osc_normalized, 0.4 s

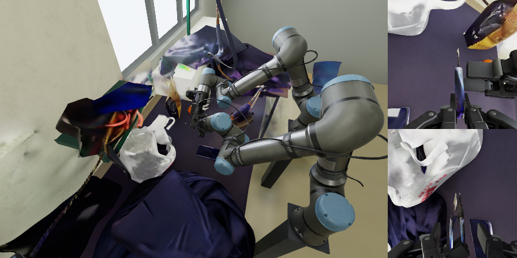R 648 -9 141, 3 80 -60, -17 -58 -79, 57. L 611 7 136, 48 -49 -73, 6 -81 58, 12. Camera 408 674 887, 22 -63 -74, -94 -33 0

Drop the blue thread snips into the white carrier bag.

[-0.098, -0.454, -0.085, -0.078, -0.370, -0.152, -0.99, 0.226, 0.225, 0.046, 0.289, -0.041, 0.100, 1.00]
